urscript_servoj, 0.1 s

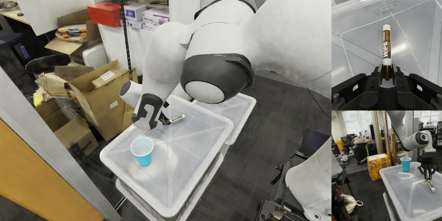R joints 21 68 -24 -89 -4 136 83, 591 -94 38, -24 -46 -86, -89 46 0, 16. Camera 202 395 722, 45 -56 -70, -81 -58 -5
servoj([0.3639, 1.1829, -0.4219, -1.5503, -0.0666, 2.3728, 1.4474])
rq_move(207)

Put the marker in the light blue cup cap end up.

servoj([0.3327, 0.9760, -0.3731, -1.7565, -0.0242, 2.4875, 1.3658])
rq_move(255)
